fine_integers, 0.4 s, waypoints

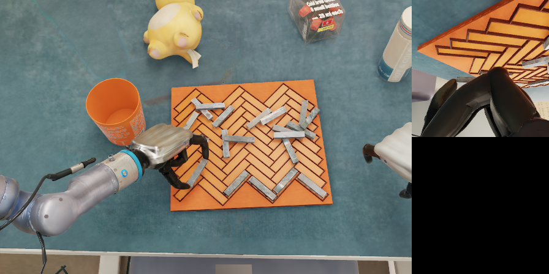R 302 -260 86, -22 27 -94, 77 64 0, 71, tips -38 86 122, -51 143 130, -52 80 88, -62 79 67, -76 79 55. L 317 86 52, -34 -64 -69, 88 -48 2, 60, tips 22 87 123, 39 138 134, 41 76 89, 54 80 72, 68 78 57. Camera -3 -3 862, 44 8 -90, 5 -100 -6
30223,-25950,8642,-11891,-25476,-2161,7081,-3807,8561,12180,-5102,14287,13048,-5193,7974,8808,-6218,7899,6749,-7635,7945,5514,31651,8614,5172,22007,13007,-9346,6042,2180,8710,12313,3932,13780,13413,4136,7628,8895,5440,7994,7228,6834,7797,5676

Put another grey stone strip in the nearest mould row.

30218,-25945,8643,-11884,-25474,-2186,7651,-3782,8621,12128,-5105,14250,13051,-5193,7974,8808,-6218,7899,6749,-7635,7945,5513,30238,10442,2516,24386,11263,-9362,4277,2182,8703,12320,3932,13779,13413,4136,7629,8895,5440,7994,7227,6834,7797,5676
